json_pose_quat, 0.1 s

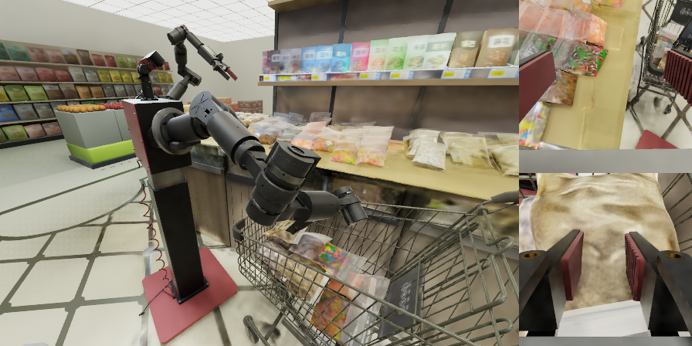R 279 -515 -223, 7 59 -80, 98 11 16, 28. L 375 45 394, 40 -64 -66, -85 -53 0, 84. Camera -266 -973 360, 58 71 -40, 78 -63 0
{"right": {"position": [0.279, -0.515, -0.223], "rotation": [0.174, -0.616, -0.723, -0.260], "gripper": 0.028}, "left": {"position": [0.375, 0.045, 0.394], "rotation": [0.199, 0.797, -0.440, 0.362], "gripper": 0.084}}

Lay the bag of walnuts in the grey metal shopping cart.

{"right": {"position": [0.273, -0.506, -0.243], "rotation": [0.178, -0.620, -0.715, -0.269], "gripper": 0.000}, "left": {"position": [0.376, 0.044, 0.390], "rotation": [0.197, 0.799, -0.439, 0.359], "gripper": 0.086}}
